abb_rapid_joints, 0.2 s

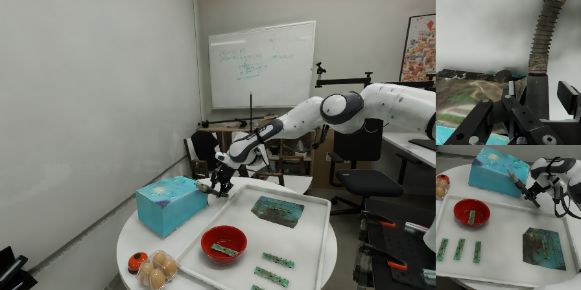R joints -26 74 27 -63 1 151 -95, 830 -65 67, 39 32 -86, -90 32 -29, 54. Camera 302 740 590, 50 -82 -27, -86 -51 -5
MoveAbsJ [-25.5,74.2,27.2,-62.9,0.7,151.4,-94.9], vmax, fine, tool0;
g_MoveTo 53.9;

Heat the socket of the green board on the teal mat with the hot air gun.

MoveAbsJ [-24.8,74.8,26.6,-61.9,0.7,151.1,-95.0], vmax, fine, tool0;
g_MoveTo 54.2;
